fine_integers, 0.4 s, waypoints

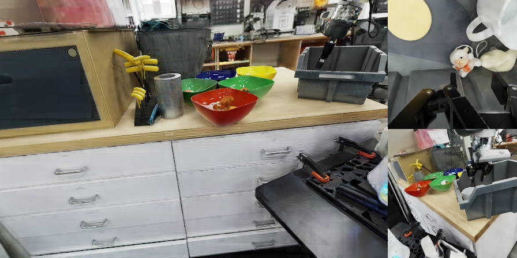R 454 -258 119, 12 25 -96, -56 82 14, 48. Camera -96 574 309, 82 -33 -48, -41 -91 -8
45434,-25845,11886,-8402,28120,3025,4841

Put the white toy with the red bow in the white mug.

47052,-25115,4630,-8402,28144,3034,4826
